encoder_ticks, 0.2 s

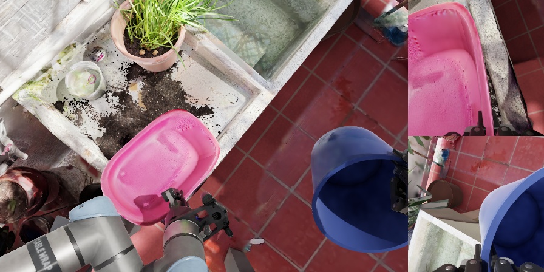R joints -67 -70 -101 -73 79 110, 482 -294 433, 46 0 -89, -89 -1 -46, 12. L joints -130 -76 -131 -55 115 -1, 275 47 169, 36 25 -90, -53 -74 -42, 10. Camera 319 1 960, 15 6 -99, 36 -93 0
1290,1253,900,1213,2952,3302,12,563,1186,554,1417,3359,2032,10

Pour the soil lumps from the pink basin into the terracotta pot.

1290,1253,900,1213,2952,3302,0,438,1140,443,1634,3429,1855,0
